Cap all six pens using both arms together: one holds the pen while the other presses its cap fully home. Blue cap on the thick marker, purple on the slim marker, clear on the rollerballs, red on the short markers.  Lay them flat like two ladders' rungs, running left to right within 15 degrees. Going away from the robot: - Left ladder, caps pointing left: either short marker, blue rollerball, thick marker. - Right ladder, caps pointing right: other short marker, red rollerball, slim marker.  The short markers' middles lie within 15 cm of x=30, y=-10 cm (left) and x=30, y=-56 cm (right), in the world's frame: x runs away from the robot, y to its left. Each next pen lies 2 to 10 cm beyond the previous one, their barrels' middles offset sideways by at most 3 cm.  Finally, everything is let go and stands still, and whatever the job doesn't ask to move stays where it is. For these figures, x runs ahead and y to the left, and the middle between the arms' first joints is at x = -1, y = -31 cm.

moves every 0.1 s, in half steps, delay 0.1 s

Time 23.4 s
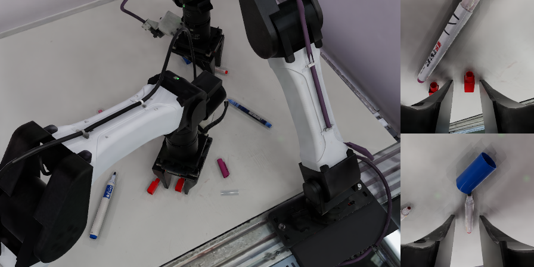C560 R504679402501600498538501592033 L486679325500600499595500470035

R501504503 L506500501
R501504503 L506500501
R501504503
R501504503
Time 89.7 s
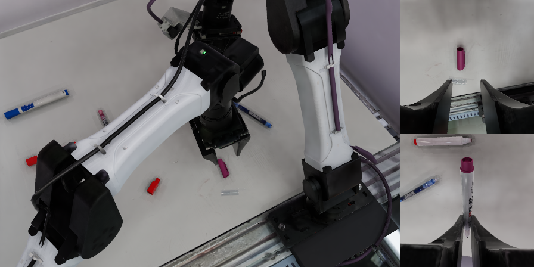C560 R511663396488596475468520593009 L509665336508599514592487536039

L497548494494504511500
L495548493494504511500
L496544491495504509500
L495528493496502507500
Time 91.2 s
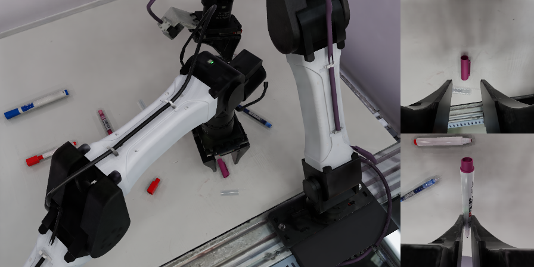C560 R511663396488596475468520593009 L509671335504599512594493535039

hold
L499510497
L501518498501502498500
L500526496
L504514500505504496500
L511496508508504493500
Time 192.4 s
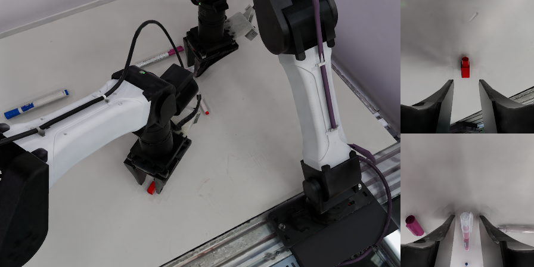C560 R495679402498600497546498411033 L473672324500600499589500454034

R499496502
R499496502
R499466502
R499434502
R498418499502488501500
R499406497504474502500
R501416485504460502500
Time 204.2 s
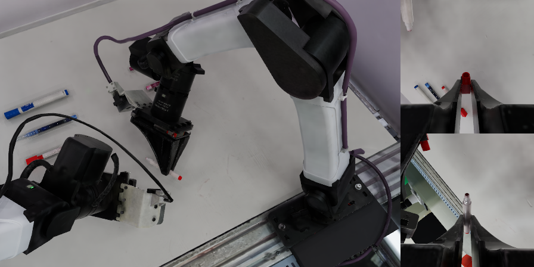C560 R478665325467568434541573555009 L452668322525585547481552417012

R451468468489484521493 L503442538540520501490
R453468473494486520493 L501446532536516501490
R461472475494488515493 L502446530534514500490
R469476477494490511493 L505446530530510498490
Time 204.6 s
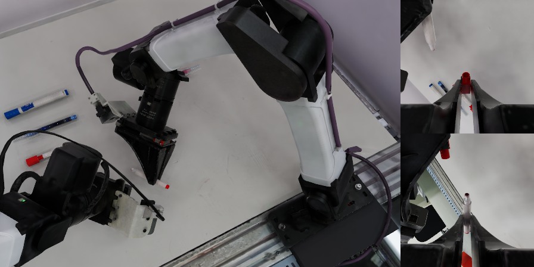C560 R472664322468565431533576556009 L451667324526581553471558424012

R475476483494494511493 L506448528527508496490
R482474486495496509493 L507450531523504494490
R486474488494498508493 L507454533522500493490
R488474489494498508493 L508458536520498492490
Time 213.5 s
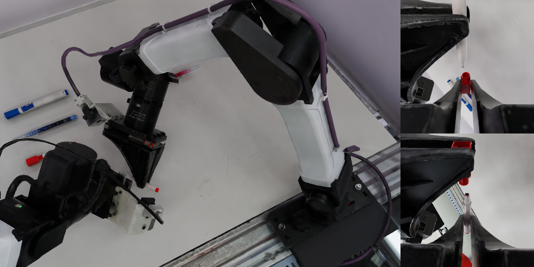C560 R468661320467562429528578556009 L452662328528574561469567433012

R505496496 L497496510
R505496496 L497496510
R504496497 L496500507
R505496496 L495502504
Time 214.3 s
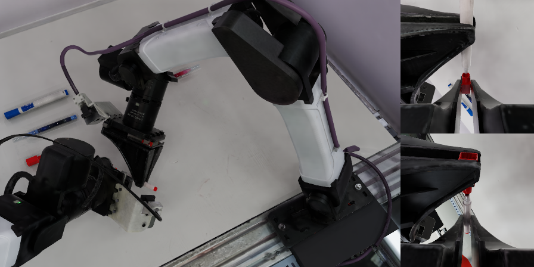C560 R468661320466562429527578556009 L454662329532574560470568433012

R510500494 L489498503502496505490
R507500495 L489500503502496505490
R509500496 L492500503
R507500495 L494500503
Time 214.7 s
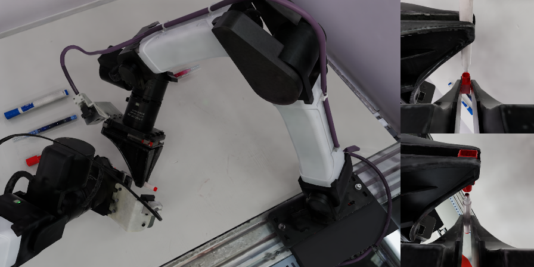C560 R468661320466562429527579556009 L453662329530574560469567433012

R506500497 L495500502
R506500497
R505500498
R504502497
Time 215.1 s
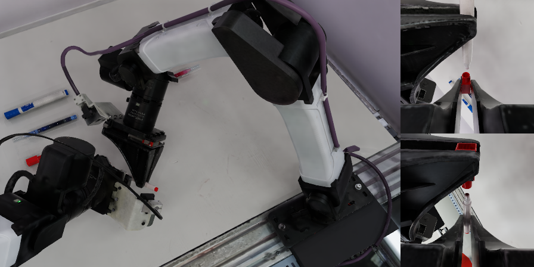C560 R468661320467562429528579555009 L452661330529574561469567433012

hold
hold
hold
hold
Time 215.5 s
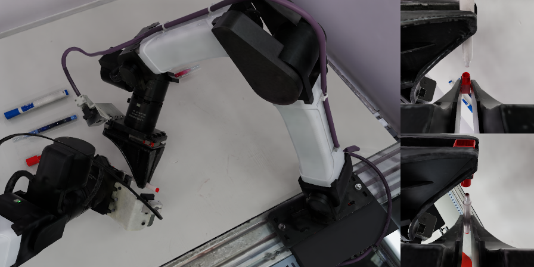C560 R469661319467562428528579555009 L452661330529574561469567433012

hold
hold
L501504498
L499506497
L499506497
L496506498
L499506497
L499506497
L499506497
L499506497
L499506497
L499506497
L499504497
L499504497
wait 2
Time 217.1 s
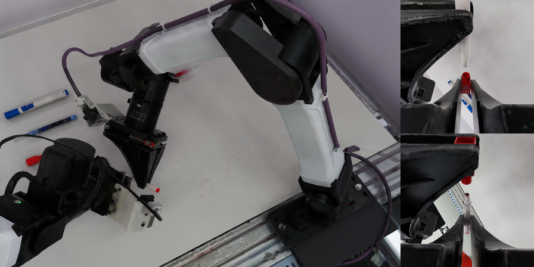C560 R469661319467562428529579555009 L452662329529574560469567433012

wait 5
L505500498
L509500496500502500490
L515500492
L520500492500504500490
L523500491500506500490
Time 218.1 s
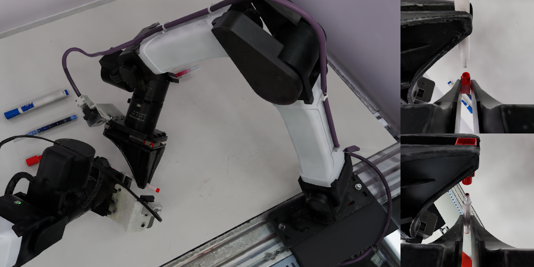C560 R469661319467562428529579555009 L453662329530574560469567433012

L523500491
L517500493
L513500493
L509500496
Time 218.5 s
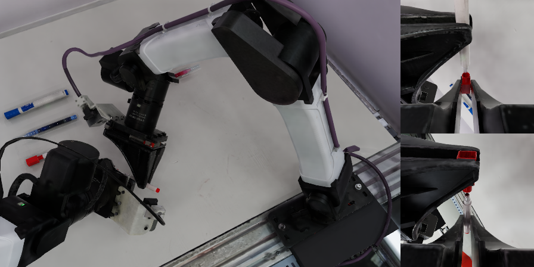C560 R469661319467562428529579555009 L455662328531574560467567434012

L507500495
L507500495
L507500495
L506500497
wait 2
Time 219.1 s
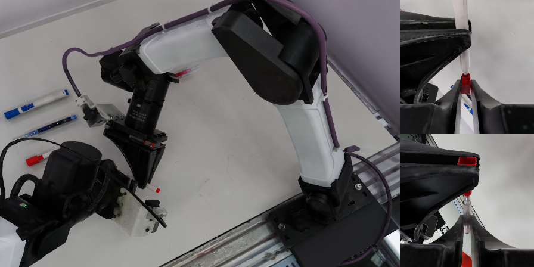C560 R469661319467562428529579555008 L456662328532574560467567434012

hold
hold
L506500497500494500490
R500502500 L515500490498492499490
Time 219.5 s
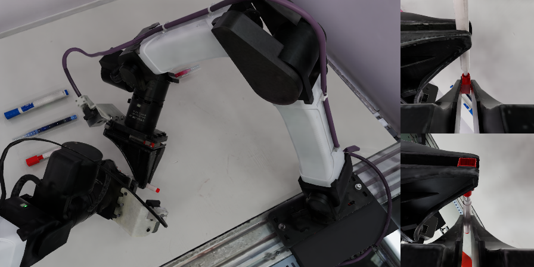C560 R469661319467562428529579555009 L456662328531574560467568434012

R493502505501500503493 L523502487498494499490
R484504510503500506493 L527502487497500496490
R470502518507500513493 L535504485494508495490
R455502526512502520493 L551506477492518489490
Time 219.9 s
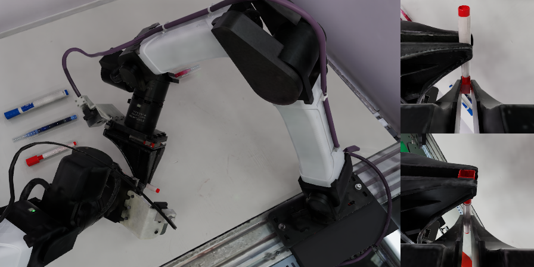C560 R469661319467561428528579555009 L458662326529573561469568433012

R442502533516502526493 L562506472488524485490
R429500540519502533493 L575508465487530482490
R431500541517502532493 L572508466487530482490
R430498538516502533493 L571506467487528482490
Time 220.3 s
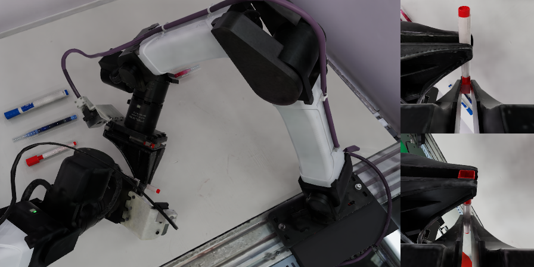C560 R469661319468562428528578556008 L458662326529574561470568433012

R447500529512502524493 L554504479491522486490
R459500522509502518493 L539504486494516490490
R462500521507502517493 L539502486494516490490
R469500516505502512493 L527502492495512493490
R478500511503502508493 L518502496496508495490
R485500508502502505493 L512500499497506496490
R488500505500502504493 L506500501498504499490
R494500503499502502493 L503500504498502499490
R494500503 L503500504
R497500501 L496500507
R504500497498502499493 L491500509500500500490
R507500495 L485500510
R506498497 L489498508
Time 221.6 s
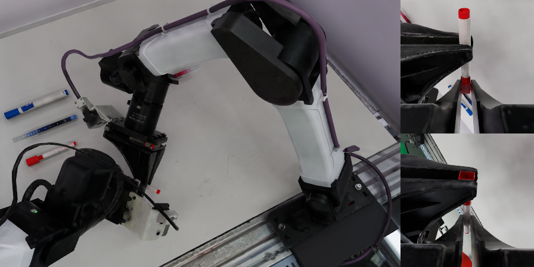C560 R469662319468562428528578555009 L459662326530574560470567433012

R505498498 L489496508
R504498497 L488496510
R504498497 L488496510
R504498497 L488496510
R503498499 L488496510
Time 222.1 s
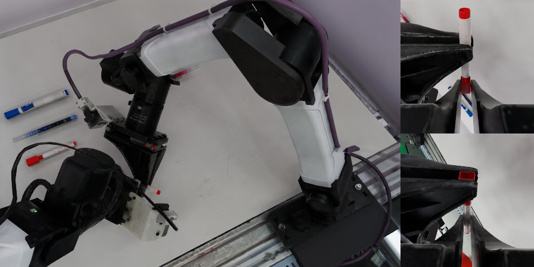C560 R469662319467562429528578555009 L459663326531574560469567433012

R504498497 L489496508
R505496498 L492496507
R506496497 L493496505
R506498497 L493496505
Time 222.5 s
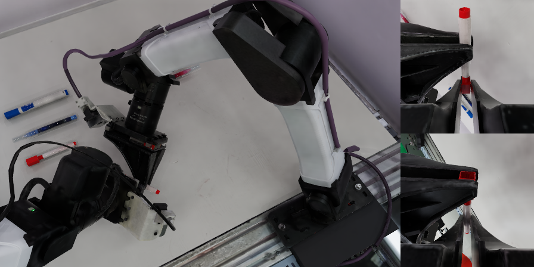C560 R469662319467562429529578555008 L458663326531574560469567433012

R506498497 L494496503
R506498497 L494498503
R506498497 L494498503
R506498497 L494498503
R506498497 L494498503
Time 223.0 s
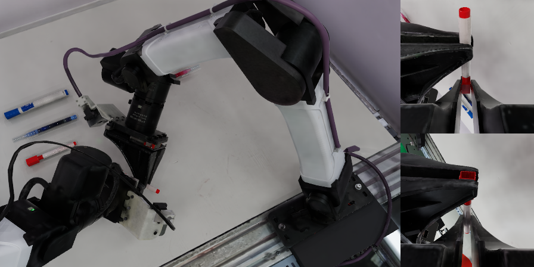C560 R469662319466562429528578555008 L458662326532574560469568433012

R506498497 L495498502
R506500497 L495498502
R506500497 L495500502
R506500497 L495500502
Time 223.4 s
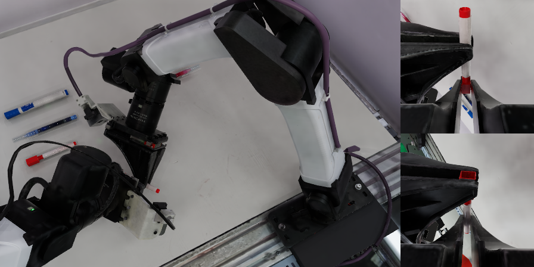C560 R469661319466562429528579555008 L458662327532574560469568433012

R506500497 L495500502499496502524
R505500498 L493500501499496502524
R505500498 L493500501499496502521
R491502504 L511498497
R482504509503502506493 L523498494500508496500
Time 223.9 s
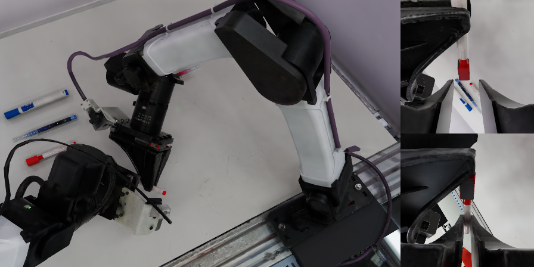C560 R472661318470561427531579553008 L454663328526574562470567432034

R481504510503502506493 L522498496500508496500
R481504510503502506493 L520496497500506496500
R484502510504502505493 L511480483500506496500
R485502508 L504464471500504496500
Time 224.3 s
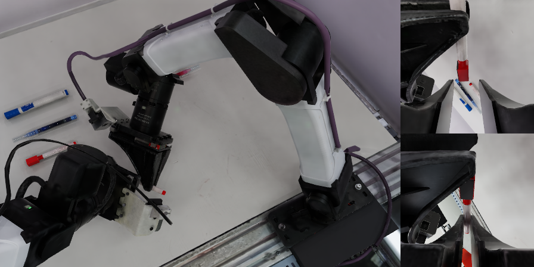C560 R471661318468561428529579554008 L455663327527575561469567432034

R488500505 L474452459492492494500
R491500504 L451446452486480493500
R496500503 L452468459482480495500
R514504507502510488493 L439486457475472496500
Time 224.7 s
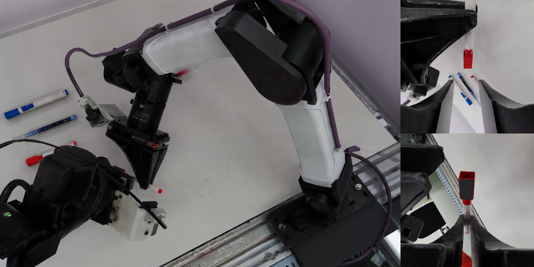C560 R470661319467562429529579555008 L453653322528574562475568431034

R532506512504520475493 L426500452468466497500
R543506522507530465493 L412502447464456495500
R553506528508538459493 L411492446466452491500
R549504539511542458493 L415494447467450490500
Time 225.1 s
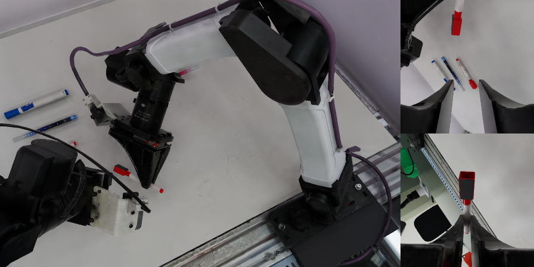C560 R472660320466565432542575551008 L442651318519581556490558420034

R546508542511544458493 L417500443464450490500
R541512542509544457493 L420506442464450490500
R541514542509546457493 L422506441467448490500
R539514543508546459493 L426504443470448489500
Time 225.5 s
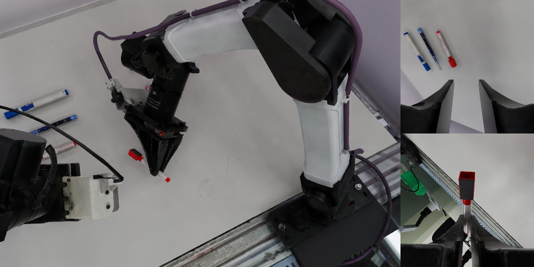C560 R476660327464573441563565542008 L430650312509587548513547413034

R539512543508548459493 L429504442472448490500
R536512544507548461493 L433502447474448489500
R534514543507548461493 L435502448474448489500
R533516544507550461493 L437504449475448487500
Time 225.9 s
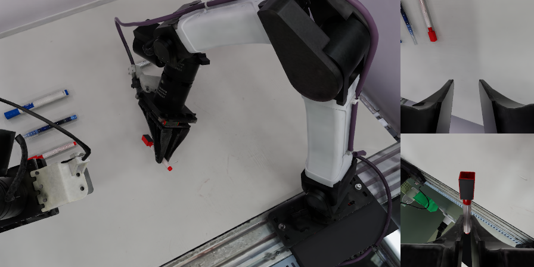C560 R478659334463579451580554528009 L419650306501592540538537415034

R533516544505550460493 L438506450475446487500
R532516546507550461493 L442510452475448487500
R530516545506552463493 L445512451472448488500
R530514547506552463493 L446512452475448487500
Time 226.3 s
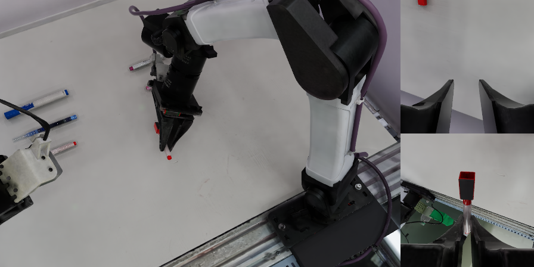C560 R480660340465585460591541509009 L409649301496595532561527426034

R527510548508552463493 L447512454475448487500
R526510550508552463493 L450512453478446486500
R525508551508552463493 L452512454478448486500
R523504555509554466493 L452512454479448484500
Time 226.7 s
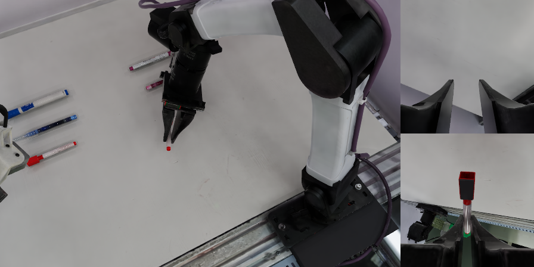C560 R482662346469590468595528488009 L400650297493597522580519443034

R521504559509554466493 L453512455479448484500
R525506556509554466493 L453514455479446484500
R523508555509554466493 L455516456479448484500
R524510553507556465493 L457518457480448483500
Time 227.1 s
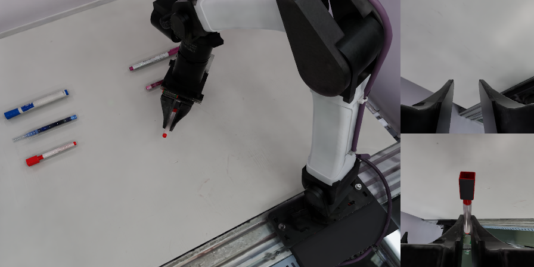C560 R482661353473594478592519466009 L391651292493599513593511466034

R526514554508556463493 L457518457482448484500
R528516555508556463493 L460526459482448484500
R528522555506556463493 L465534459481448481500
R530528554506558463493 L480528469485464485500
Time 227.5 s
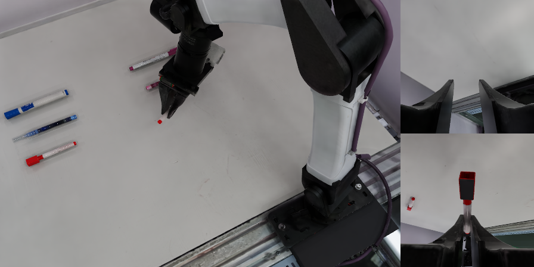C560 R481660360477596487582512445009 L383654288496600504600504492034

R530534554504558462493 L496518478489478487500
R533538553504558462493 L507506486495492493500
R532538555506558463493 L508502489497496494500
R531544561508556463493 L510502489497498494500
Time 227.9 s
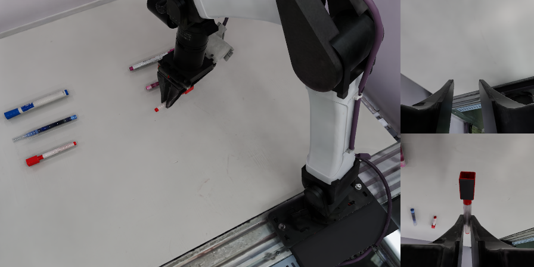C560 R481662367485599493567505426009 L381657286498600501600502500034

R533550567507554465493 L510502489497498494500
R533546553505540469493 L509502491497500494500
R534554543504530475493 L507502490
R533554531502518479493 L505502491
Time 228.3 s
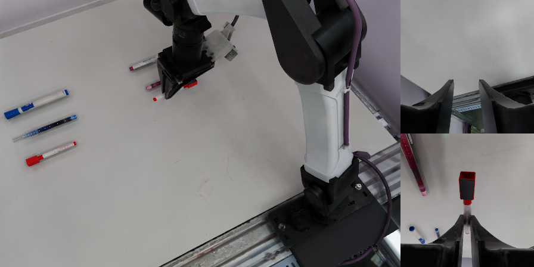C560 R482666375492600497551502414009 L382657286500600501600500501034

R529556526502512483493 L503502495
R529558526502510483493 L500502496
R526550523504508484493
R527544517503506486493
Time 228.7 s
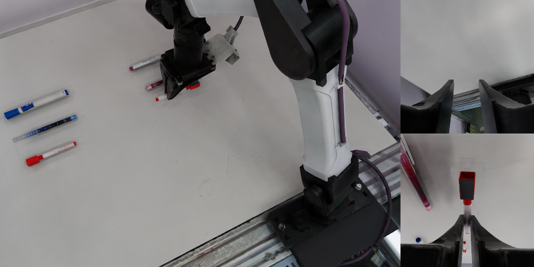C560 R482671377494600497547500412009 L382656286501600500600499501034

R528544510503504486493
R530546507501502485493
R532550503499502484493
R536554501499502481493
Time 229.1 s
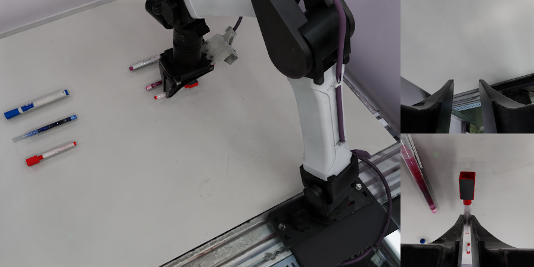C560 R481672379492600499547503412009 L382657285501600500600499501034

R538554497499502481493
R538550497499502481493
R539544495499502481493
R538540497500502482493
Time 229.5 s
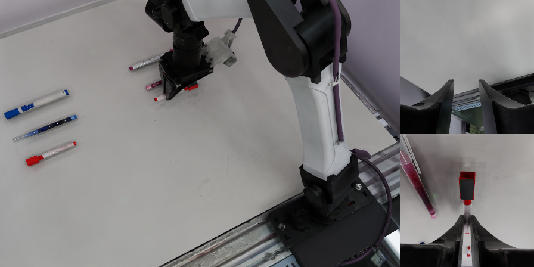C560 R481674379492600499547502412009 L382657285501600500600499501034

R539538495499502481493
R539538495499502481493
R539536495499502481493
R534534495499502484493
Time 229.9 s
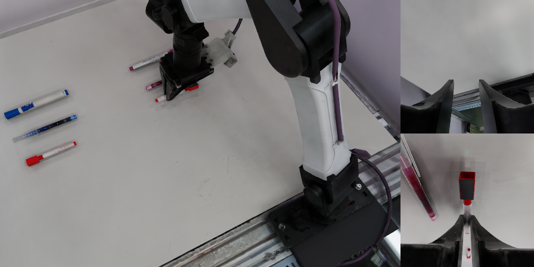C560 R482676379495600499547501412009 L382657285501600500600499501034

R526522498499502488493
R513508500
R503500504
hold
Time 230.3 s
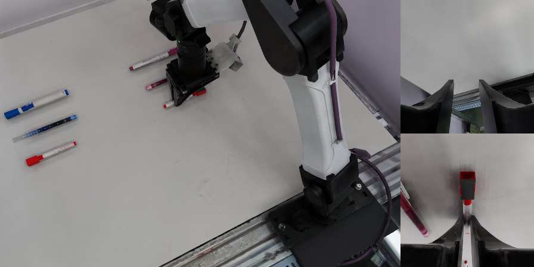C560 R486679379500600499546499411009 L382657285501600500600499501034

hold
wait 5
R498498499499500502520
R498498499499500502520
R498498499499500502518
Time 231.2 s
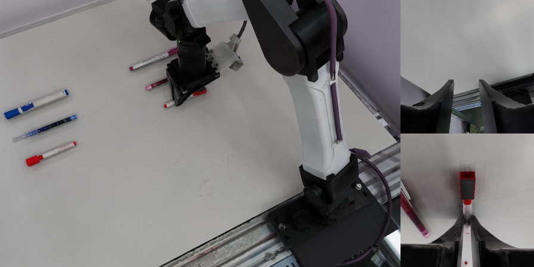C560 R486679379501600499546499411026 L382657285501600500600499501034

hold
hold
hold
hold
R498470499
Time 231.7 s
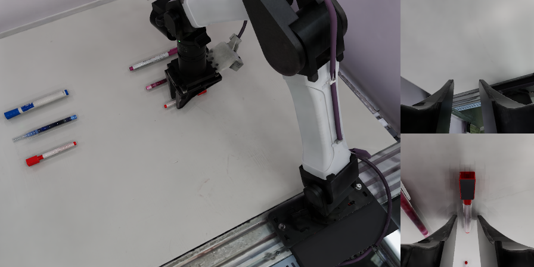C560 R486679379500600499546499411027 L382657285501600500600499501034

R498442499
R504416497
R508392493
R523384478
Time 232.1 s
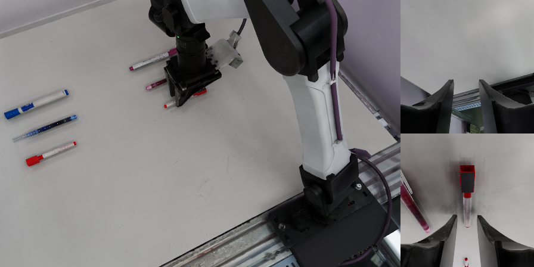C560 R486674379501600497546497411027 L382657285501600500600499501034

R535382467
R542400459
R544422455
R536452462
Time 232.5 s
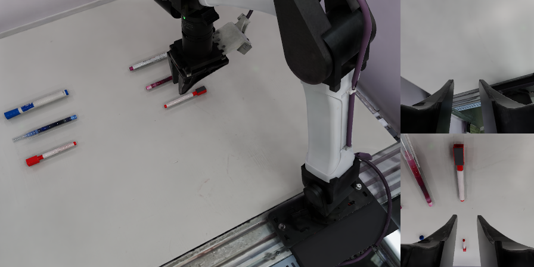C560 R489659376498600501545502411027 L382657285501600500600499501034

R527476469496498495500
R517488480496498495500
R515492485
R511492488
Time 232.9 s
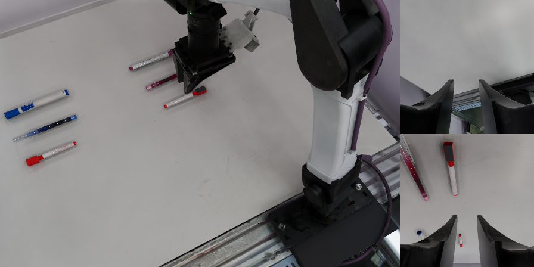C560 R491657373499600499545500411027 L382657285501600500600499501034

R511490488
R510492489
R506490492
R505492496
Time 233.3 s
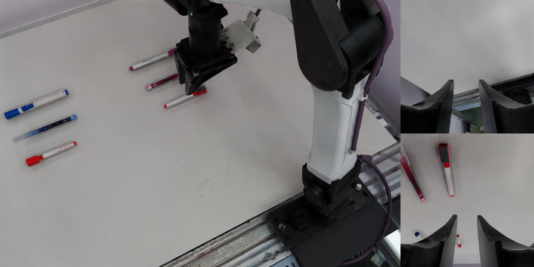C560 R492657372500600498545498411027 L382657285501600500600499501034

R501494498
hold
hold
hold
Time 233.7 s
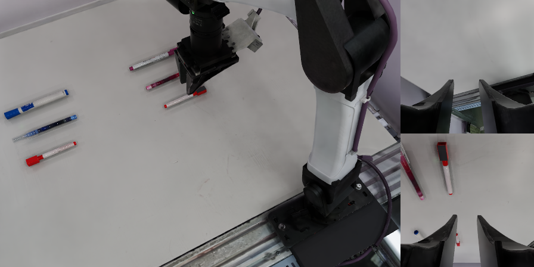C560 R493656372500600498546499411027 L382657285501600500600499501034

hold
hold
hold
hold
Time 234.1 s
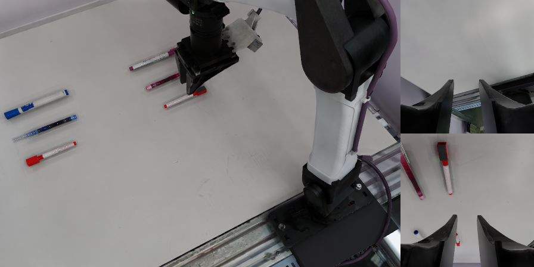C560 R493656372500600498546499411027 L382657285501600500600499501034

hold
hold
hold
hold
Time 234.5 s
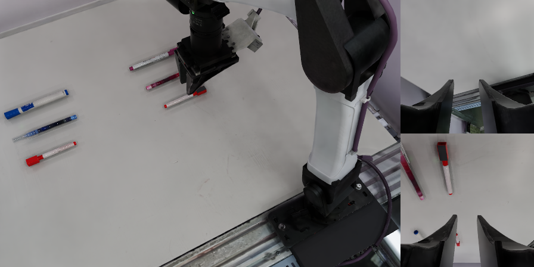C560 R493656372500600498546499411027 L382657285501600500600499501034

hold
hold
hold
hold
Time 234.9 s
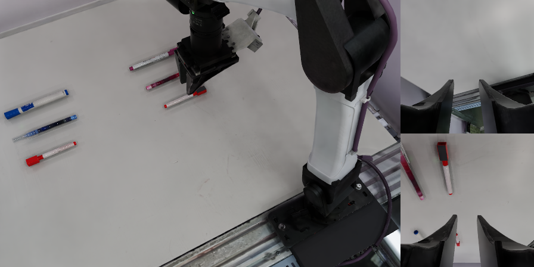C560 R493656372500600498546499411027 L382657285501600500600499501034

done
